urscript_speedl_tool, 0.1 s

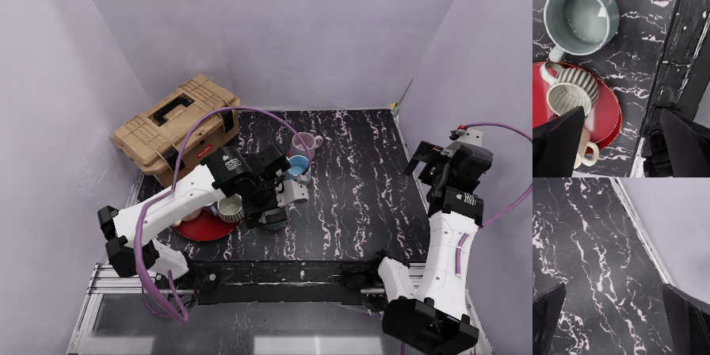R 457 600 382, 39 47 79, 90 0 -45, 91. L -35 620 261, 30 95 6, 15 2 -99, 70. Camera 852, -2 86 51, 100 3 0

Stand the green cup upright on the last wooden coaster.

speedl(in_tool([0.000, 0.000, 0.000, 0.00, 0.00, 0.00]), a=5) # right
rq_move(1) # right
speedl(in_tool([-0.001, -0.001, 0.005, -0.04, -0.04, 0.01]), a=5) # left
rq_move(61) # left
